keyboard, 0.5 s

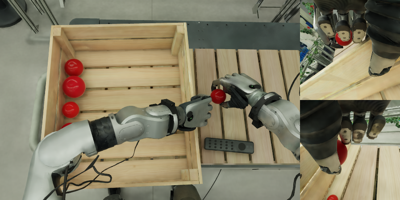R 199 574 188, -25 96 -11, 34 -1 -94, 33, tips -7 -81 135, -10 -130 139, 3 -89 86, 15 -87 85, 32 -94 83. L 121 584 155, -3 90 43, 100 3 0, 40, tips -2 75 135, -2 130 137, 9 87 86, 22 90 85, 38 96 78. Camera 986, 3 95 30, 100 -3 0

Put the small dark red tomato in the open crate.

R> x8 L> a2 r18 z4 index 0 1 0
